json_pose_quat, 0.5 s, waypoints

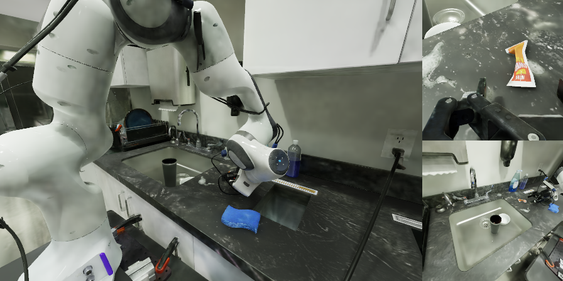R 521 -156 34, 53 64 -56, 77 -64 -1, 84. Camera -101 -460 400, 79 54 -27, 56 -83 -1
{"arm": {"position": [0.521, -0.156, 0.034], "rotation": [0.204, -0.800, -0.372, -0.425], "gripper": 0.084}}

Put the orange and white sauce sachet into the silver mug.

{"arm": {"position": [0.533, -0.150, 0.046], "rotation": [0.211, -0.784, -0.367, -0.454]}}
